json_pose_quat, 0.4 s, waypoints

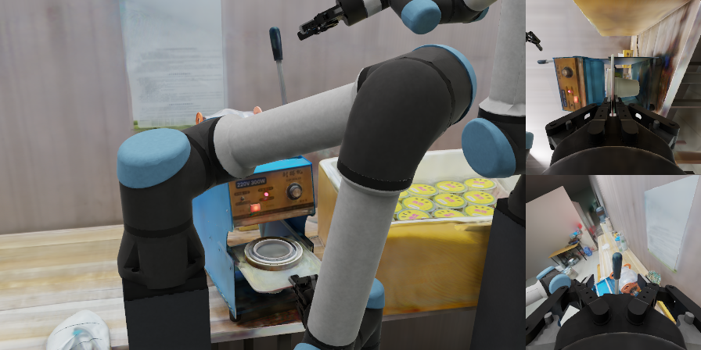R 448 -5 633, 12 90 -43, 91 -27 -31, 85. L 94 117 165, 99 12 1, 1 0 -100, 6. Camera -876 458 846, 89 -25 -39, -27 -96 0
{"right": {"position": [0.448, -0.005, 0.633], "rotation": [0.418, -0.722, -0.438, -0.335], "gripper": 0.085}, "left": {"position": [0.094, 0.117, 0.165], "rotation": [0.531, -0.527, 0.468, -0.471], "gripper": 0.006}}

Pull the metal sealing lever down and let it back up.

{"right": {"position": [0.449, -0.009, 0.635], "rotation": [0.418, -0.722, -0.437, -0.336]}, "left": {"position": [0.048, 0.111, 0.166], "rotation": [0.530, -0.529, 0.467, -0.470], "gripper": 0.000}}
